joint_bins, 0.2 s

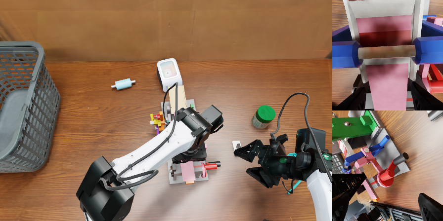R joints -19 64 48 -67 -44 20, 215 -198 175, 32 62 -72, -48 -55 -68, 83. L joints -48 111 95 -75 0 -53, 247 -25 133, 0 1 -100, 8 -100 -1, 51. Camera 20 36 866, 48 0 -88, -2 -100 -1

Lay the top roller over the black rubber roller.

128 128 128 128 128 128 218 126 129 147 107 128 128 136
